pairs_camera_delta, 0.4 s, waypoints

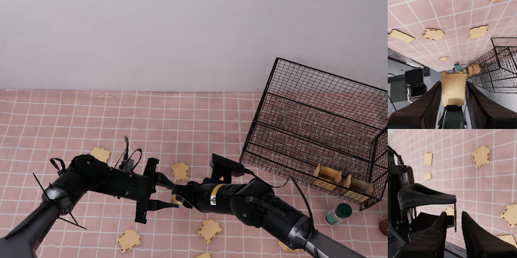R -19 151 776, -56 15 81, 81 32 50, 20. L -48 157 799, 81 31 50, 16 -94 31, 32. Camera 939, 1 -47 -88

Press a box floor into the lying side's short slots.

R: position x=-4 y=+4 z=+9 rotation rx=-0.2 ry=-0.2 rz=-0.7 grip=+1 | L: grip=-11
